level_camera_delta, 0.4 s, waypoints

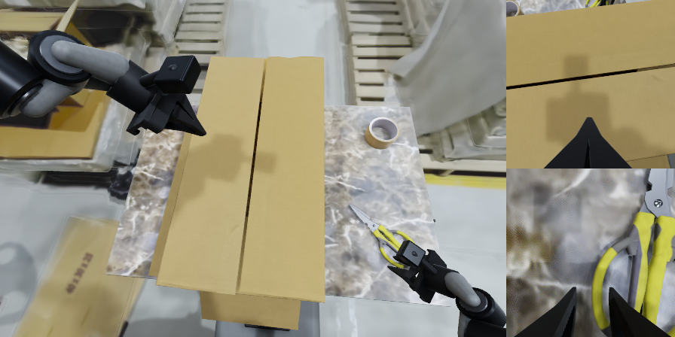R 319 708 33, -43 84 33, 62 1 79, 27. L -113 342 222, 62 77 -17, -25 -1 -97, 0. Camera 729, -6 91 40, 100 7 0

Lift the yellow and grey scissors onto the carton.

R500501501501499500497 L500500500
